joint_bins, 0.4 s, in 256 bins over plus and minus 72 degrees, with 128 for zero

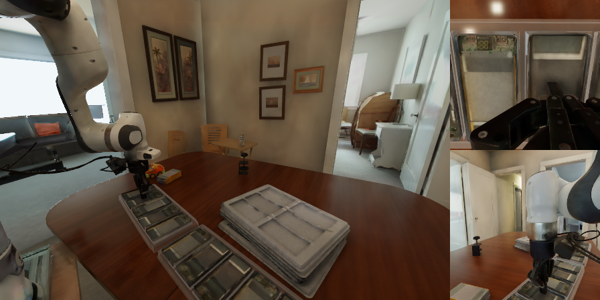R joints 16 15 16 -146 -14 158 44, 372 247 37, -1 -2 -100, -1 100 -2, 0. Camera 181 -494 438, 64 72 -29, 74 -67 -2

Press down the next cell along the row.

129 132 126 129 126 131 130 1
